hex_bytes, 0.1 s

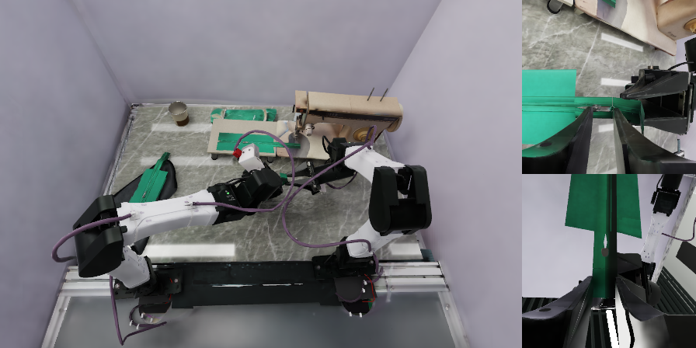R 100 681 382, -92 38 -10, 18 18 -97, 24. L 57 670 374, 33 48 81, 80 -60 2, 24. Camera 861, 2 86 51, 100 -2 0

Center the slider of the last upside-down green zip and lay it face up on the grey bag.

800800800800800800FFF7FF7FE805800800800B9A
